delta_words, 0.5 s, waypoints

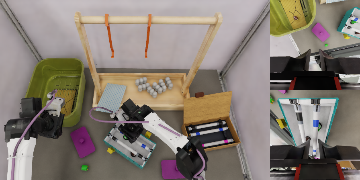R -6 955 277, -35 93 -8, 51 26 82, 33. L -330 799 262, 11 91 40, 97 0 -26, 34. Camera 1050, 1 86 50, 100 -1 0

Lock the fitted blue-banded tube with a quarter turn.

R right 2 down 5 away 1 tipaway 1 cw 1 tipright 1 close 3 L right 0 close 1
